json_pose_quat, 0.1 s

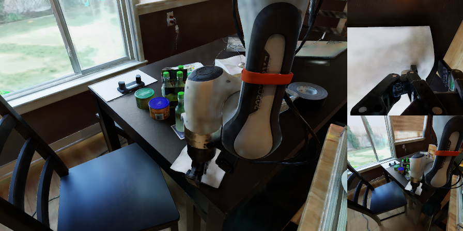R 376 155 15, 0 1 -100, -13 99 1, 36. Camera 183 499 551, 51 -62 -60, -79 -61 -4
{"arm": {"position": [0.376, 0.155, 0.015], "rotation": [0.002, 0.064, -0.998, -0.003], "gripper": 0.036}}

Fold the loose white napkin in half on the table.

{"arm": {"gripper": 0.032}}
